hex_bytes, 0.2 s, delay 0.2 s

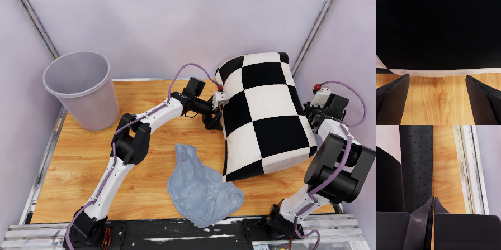R 474 754 554, 9 62 78, 99 1 -12, 0. L 144 790 575, 89 46 -3, 0 -5 -100, 71. Camera 868, 0 82 57, 100 -1 0

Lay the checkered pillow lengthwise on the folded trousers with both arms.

7F48428128008077F2FFF81780380F7FA7F37FF314
